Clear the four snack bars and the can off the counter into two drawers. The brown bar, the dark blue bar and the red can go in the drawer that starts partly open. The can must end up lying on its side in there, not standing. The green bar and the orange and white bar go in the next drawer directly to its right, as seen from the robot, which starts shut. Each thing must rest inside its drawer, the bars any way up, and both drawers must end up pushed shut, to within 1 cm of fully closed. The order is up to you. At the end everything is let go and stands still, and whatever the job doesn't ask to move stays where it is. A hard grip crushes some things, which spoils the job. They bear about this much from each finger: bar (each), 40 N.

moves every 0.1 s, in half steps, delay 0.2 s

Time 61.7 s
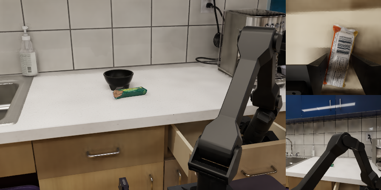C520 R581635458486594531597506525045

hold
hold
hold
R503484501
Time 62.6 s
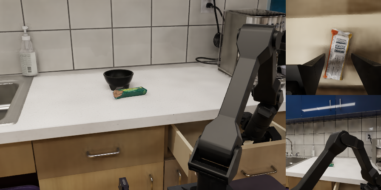C520 R582629459487594531597506524056

R463376516499488503500
R445380519498482505500
R419392526497486504494
R408404531498492501494
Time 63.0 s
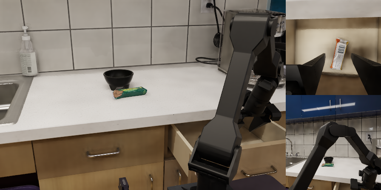C520 R578608461484594529595507529056

R395430545502498499488
R389448555505502497488
R383466562507502496488
R383472566511502495488
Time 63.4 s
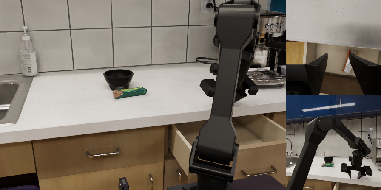C520 R559591469482594528593508535038

R384476568513502495488
R383478566517504498488
R381476565518506500491
R379476562519506502494
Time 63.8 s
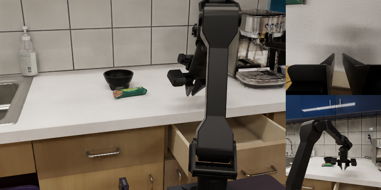C520 R535586482486592536594502534016

R382476558522510504500
R382476556523510506494
R406480545520508508494
R428482535514508506500
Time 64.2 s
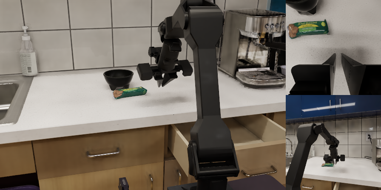C520 R511582495486586549596498529006

R466492517506504504500
R489496505
hold
hold
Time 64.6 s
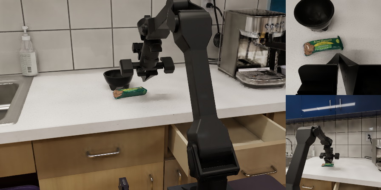C520 R499579500486582556597499525000

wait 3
R494504523503500501500
R491510545505502502500
R486514565505502502500
R485514575505500502500
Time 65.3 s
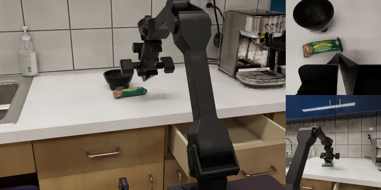C520 R498580503486581557597499525000

R484518573505500502500
R484526566505500502500
R489534553
R490538541
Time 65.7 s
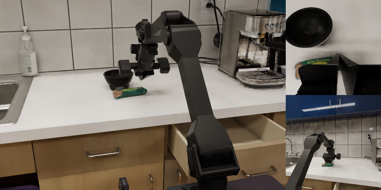C520 R495584518486578560597499524000

R493530526
R497520515
R498510510
R499508507
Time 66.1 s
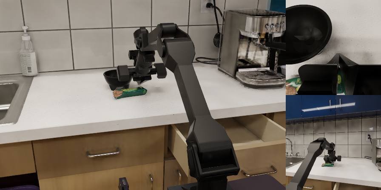C520 R494590525485578561597499524000

R499506498
R501504493
R509502473
R516502456
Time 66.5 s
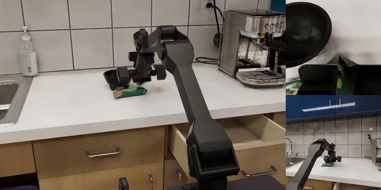C520 R493592525485578561597499524000

R520504447
R519504445
R520502443
R522502442
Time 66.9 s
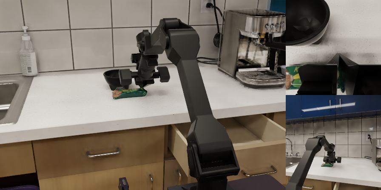C520 R496592517485578561597499524000

R520504443
R518502443
R510472461496492497508
R497446481495484496508
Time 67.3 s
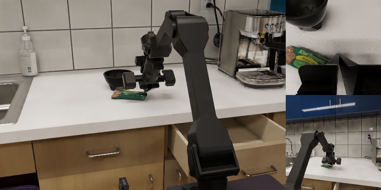C520 R500592506485578561597499524000

R484448490494464492520
R475472486490448489516
R473488482489440488525
R474492480488440486515
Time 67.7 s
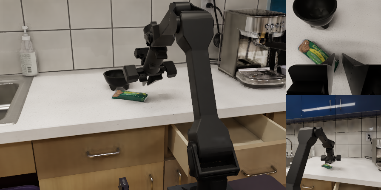C520 R499583501478581555591497540020

R474492480486442487524
R472490481486442487514
R478492484490450489519
R482494487491456491509
